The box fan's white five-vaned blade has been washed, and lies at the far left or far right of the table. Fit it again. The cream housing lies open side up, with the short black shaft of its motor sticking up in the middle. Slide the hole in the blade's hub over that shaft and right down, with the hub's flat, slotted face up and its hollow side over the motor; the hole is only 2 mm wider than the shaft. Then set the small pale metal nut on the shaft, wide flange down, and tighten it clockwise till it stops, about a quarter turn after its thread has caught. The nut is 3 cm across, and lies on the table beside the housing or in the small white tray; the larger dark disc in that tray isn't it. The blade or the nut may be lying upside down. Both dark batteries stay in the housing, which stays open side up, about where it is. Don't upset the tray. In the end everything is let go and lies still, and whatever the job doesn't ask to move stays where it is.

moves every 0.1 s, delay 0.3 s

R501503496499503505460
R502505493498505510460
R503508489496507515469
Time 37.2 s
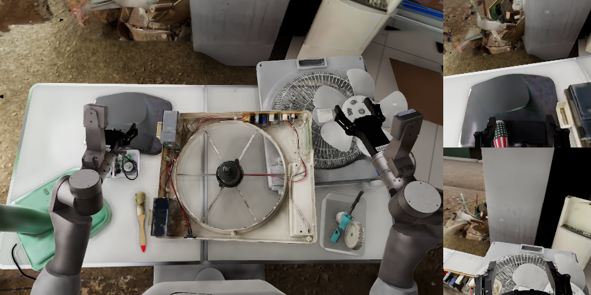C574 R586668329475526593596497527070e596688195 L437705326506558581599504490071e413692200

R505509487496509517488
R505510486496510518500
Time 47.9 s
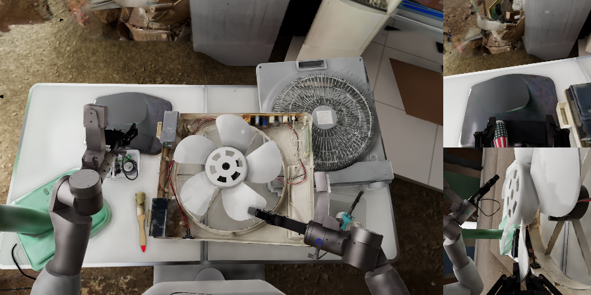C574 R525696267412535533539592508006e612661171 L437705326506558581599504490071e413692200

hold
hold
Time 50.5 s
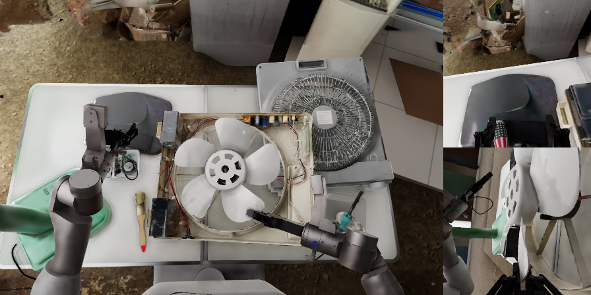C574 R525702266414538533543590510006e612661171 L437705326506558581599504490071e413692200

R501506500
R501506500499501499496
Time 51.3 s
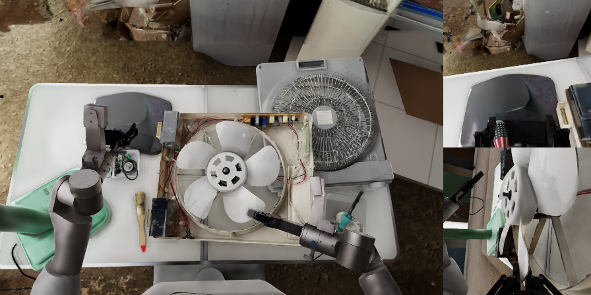C574 R526707267415540534545589508006e611662171 L437705326506558581599504490071e413692200

R499501500498501499521 L508499509499500503460
R499502500496502498521 L517497518499500506460
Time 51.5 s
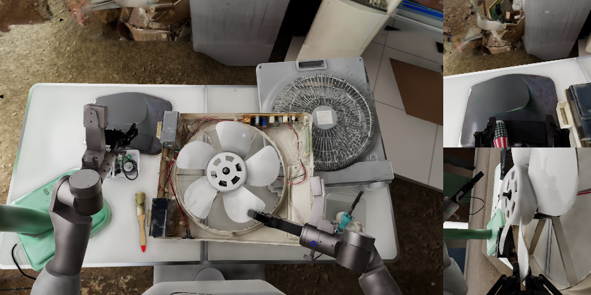C574 R526707267415540534544589508006e611662171 L437705326506558581599504490071e413692200

R499500499495503497516 L526494525499501507470
R500500500495503497500 L528494526499501508489
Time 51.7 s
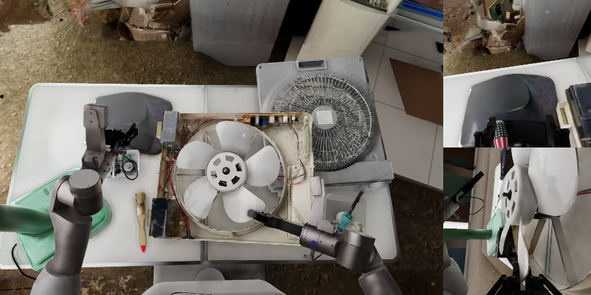C574 R526708267416541534546589505016e611662171 L438705328503560580599507491048e415693204

R512495494497501499500 L529494528499501508500e514500542
R526491488 L529495528499501508500e514497542
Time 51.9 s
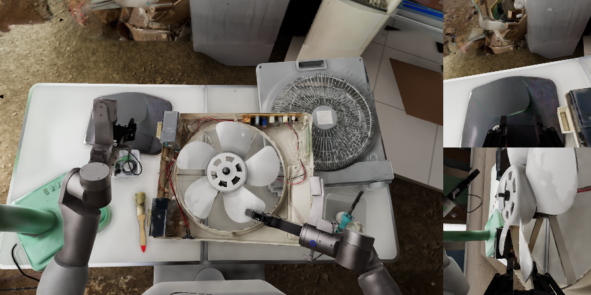C574 R526708267417544534547588501025e611663171 L443704333499560580599513491030e418694211

R532488488 L527494528499501508500
R531486491 L528494527499501508500
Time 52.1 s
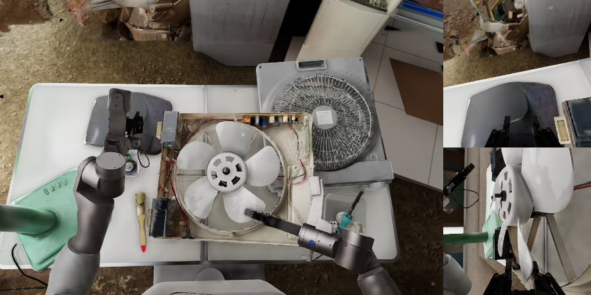C574 R527707266417544534547588500025e611661169 L447704337497561579598517491028e421694218

R528481501499502498500 L527493528499501509500
R526479508e511479501 L527494528499501509500
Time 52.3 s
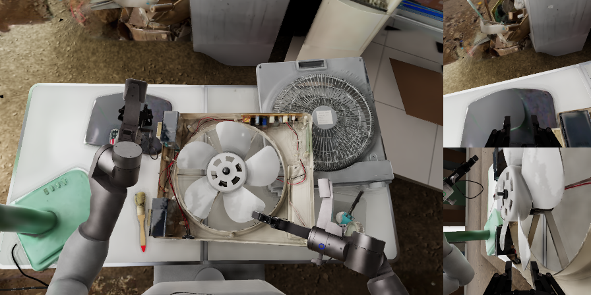C574 R535703263417544534547588500025e611656165 L454703343493562578597524490028e424693228

R528482514501503499500e515479506 L527494527496503511500
R530489515500503498500 L527495525493505511500
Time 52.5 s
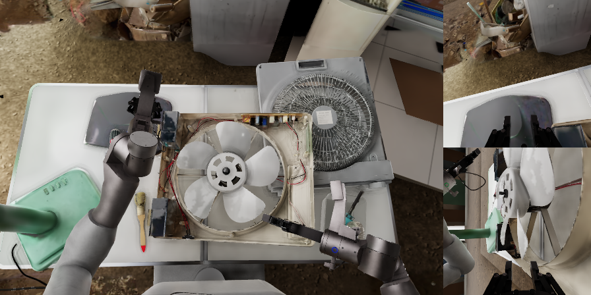C574 R539700263417545534547588499025e611653164 L457702347490562578595528490028e426691234

R531493517499504498500 L513492518492508512500
R530492517500503499500 L504495508489510510500
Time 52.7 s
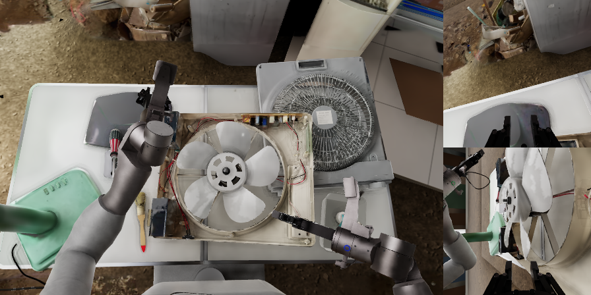C574 R544695266418544537547588499025e613650164 L464703352488564576593533487028e427686244

R526493515500503499500e511487509 L491496500488511510500e461438533
R522493514e512485509 L486496494487512508500e461435525
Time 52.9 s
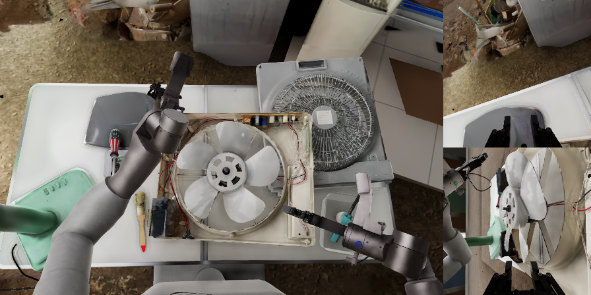C574 R550693269419544539547588497025e615648165 L469702355488569572590538479028e424678253

R517496509499501498500 L480497490487512507500
R515497508499502499500 L480498487487512505500
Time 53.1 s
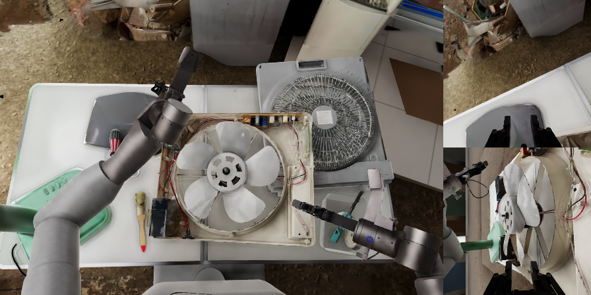C574 R557691273420544542547588496025e617646167 L469703353491577563584540464028e416663261

R512498506 L480499485487512505500
R510498506 L480499485487512505500
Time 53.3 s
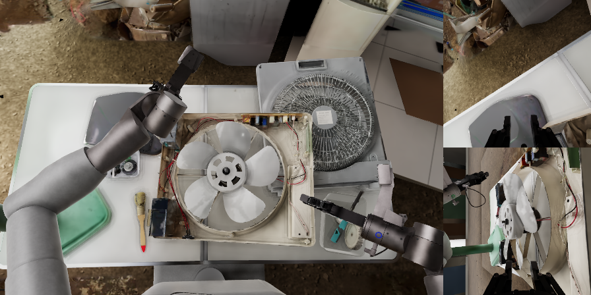C574 R561690275421544543547588495025e618645168 L466704350494583555579538452028e409651264

R508497506500501499500 L480499486486512505500
R508496506e505493504 L479500485486511505500e499447501
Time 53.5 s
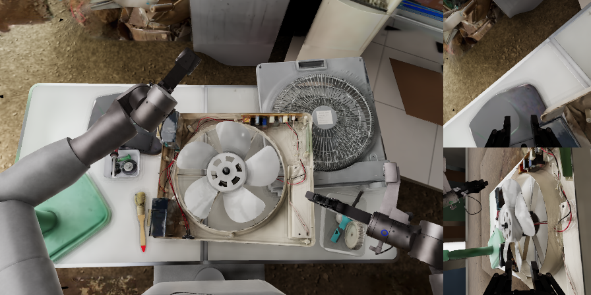C574 R563689276422544543547588494025e619644169 L464704346498589546573533440028e405639265

R509497506e505492505 L478500486487511505500
R509498506499501499500 L481501485486512505500
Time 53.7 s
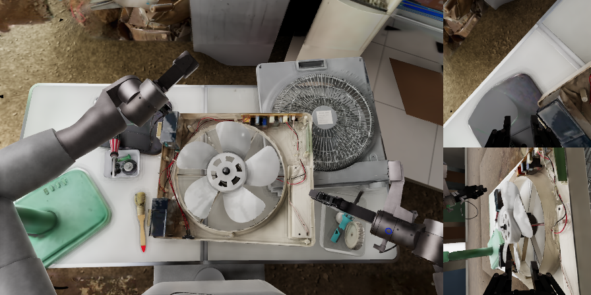C574 R564689277422545544547588494025e619644169 L462705343499592539568529432028e404630266

R505499503 L483502484485512504500
L483502484486512504500e520460503
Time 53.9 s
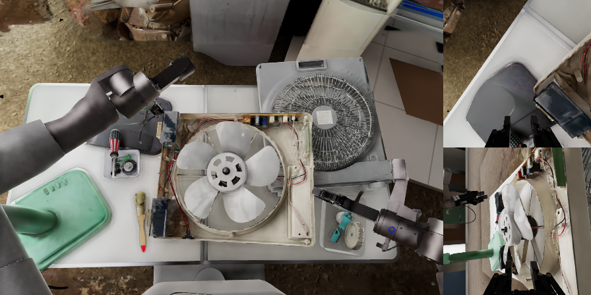C574 R567688279423544545547588494025e620643170 L457706338500597526559521422028e405620266

L481503484486512505500e521466503
L478503484487512506500
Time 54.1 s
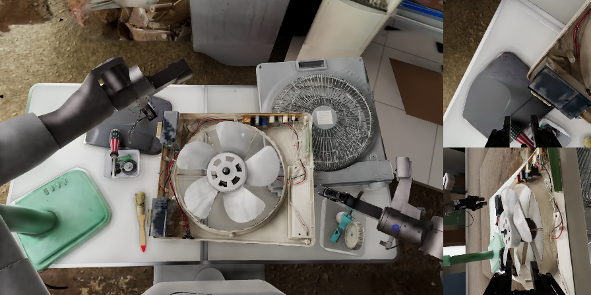C574 R568687279423544546547588493025e620643170 L455706335500598518553515416028e407614266

L480510480489512504500
L481515477491513503500
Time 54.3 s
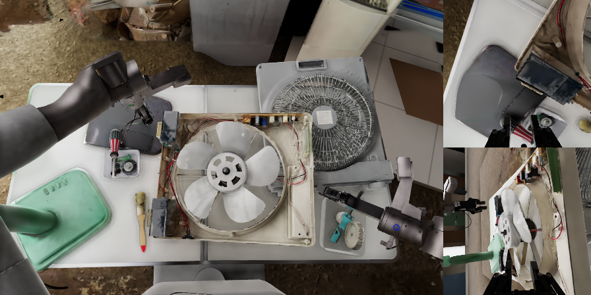C574 R568687279423545546547588493025e620642170 L451707330498600504542505409028e411607267

L484521474494513502500
L486523474497512501500e477516492
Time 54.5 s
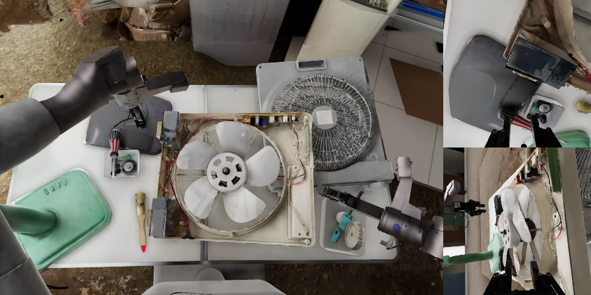C574 R568688279423545545547588493025e620642170 L449709328496600499536500407028e413605267

L487525474499510500500e470522488
L493526473500508498500
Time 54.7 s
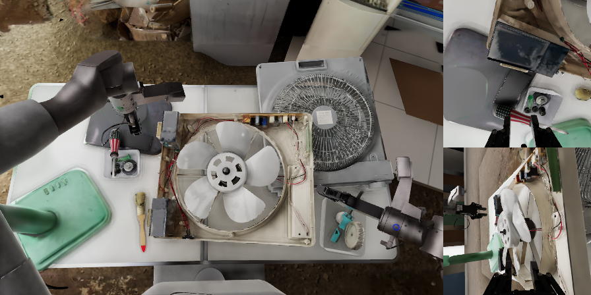C574 R568688279423545545547588493025e620642170 L445713323494600495526497404028e411606266

L494522477501508498500
L493519480501507499500
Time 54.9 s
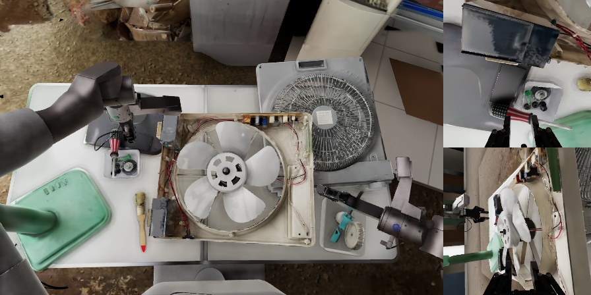C574 R567688279423545545547588493025e620642170 L442719317493600496517497402028e405610264

L493516484501505499500e483516490
L495514486500504499500e484517490
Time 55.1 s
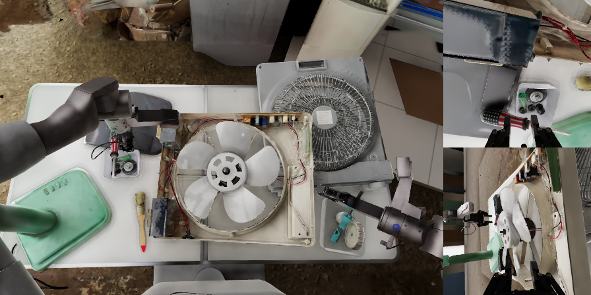C574 R567688279423545545547588493025e620642170 L441722314494600497512498401028e402611263

L498511488500503499500
L499509490500503499500
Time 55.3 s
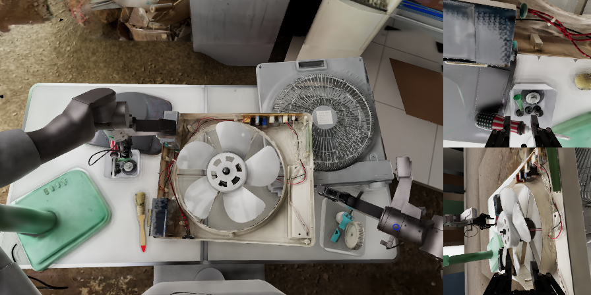C574 R567688279423545545547588493025e620642170 L438726310494600499507499400028e398614260

L498507492501503499500
L496507493
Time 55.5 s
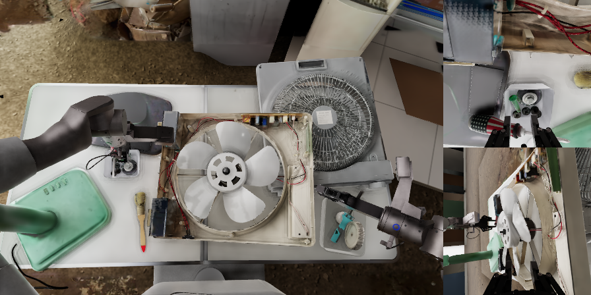C574 R567688279423545545547588493025e620642170 L438728308495600499505499400028e396616259

L497506494500502500500e493511495
L498506495e493512495
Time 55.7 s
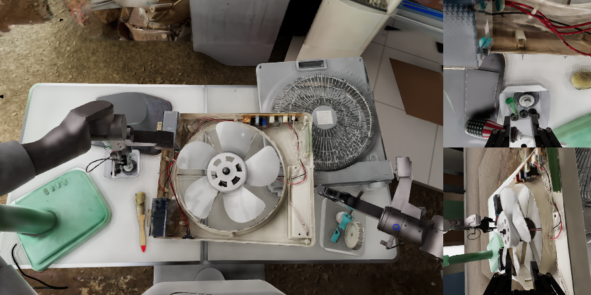C574 R567688279423545545547588493025e620642170 L438729307495600500504500400028e395616258

L500506493500501499500
L499505494
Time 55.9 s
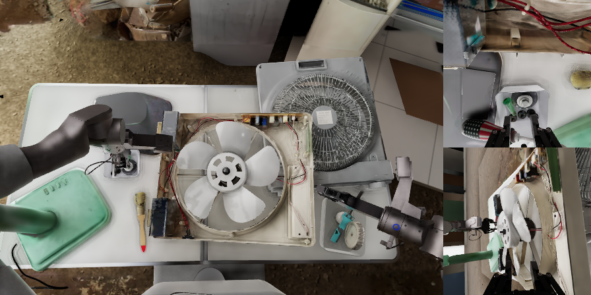C574 R567688279423545545547588493025e620642170 L437730307494600500502501400028e394618257

L499503497
L499502498
